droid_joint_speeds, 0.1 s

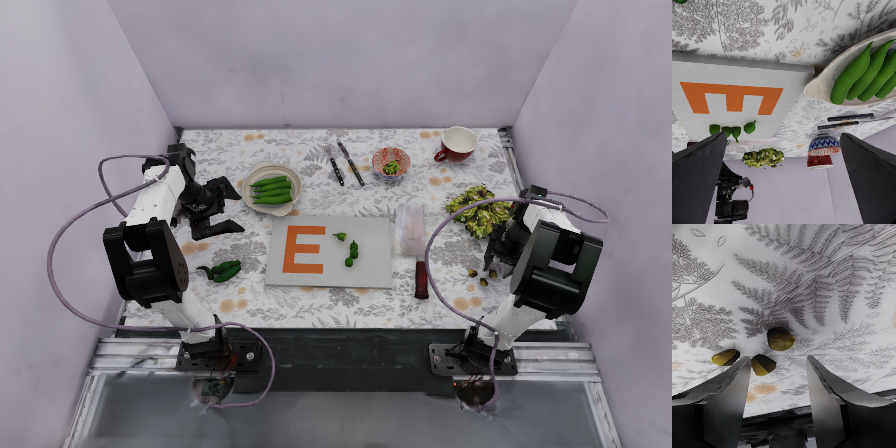R joints -23 95 57 -50 0 2, 227 -400 33, 4 -3 -100, -43 -90 1, 44. L joints 10 96 78 -67 16 -93, 329 284 134, 13 -26 -96, 97 24 7, 92. Camera -198 2 934, 53 2 -85, 2 -100 -2

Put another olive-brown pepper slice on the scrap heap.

[-0.02, 0.07, -0.09, 0.16, 0.00, -0.01, 0.52, 0.00, 0.00, 0.00, 0.00, 0.00, 0.00, 0.00]
